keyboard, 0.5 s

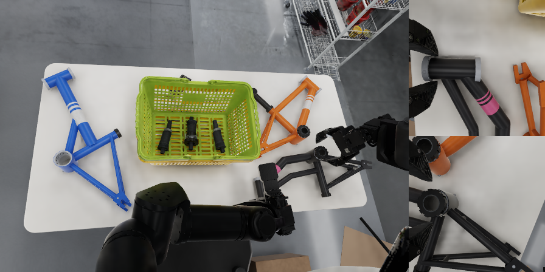R 598 805 275, 3 100 4, 44 2 -90, 70. L 384 869 105, 25 94 23, 95 -29 14, 43. Camera 894, 18 92 35, 98 -20 0

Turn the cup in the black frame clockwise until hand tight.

R> e4 x37 L> x17
